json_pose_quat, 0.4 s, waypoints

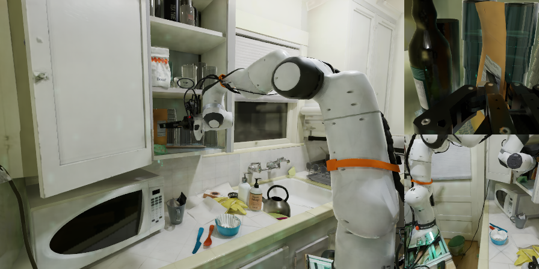R 745 -256 488, 97 24 -9, 24 -97 0, 12. Camera 179 560 541, 39 -91 -10, -92 -39 0
{"arm": {"position": [0.745, -0.256, 0.488], "rotation": [0.083, -0.734, -0.090, -0.668], "gripper": 0.012}}

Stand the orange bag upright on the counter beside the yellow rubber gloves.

{"arm": {"position": [0.742, -0.253, 0.492], "rotation": [0.086, -0.740, -0.091, -0.661], "gripper": 0.000}}
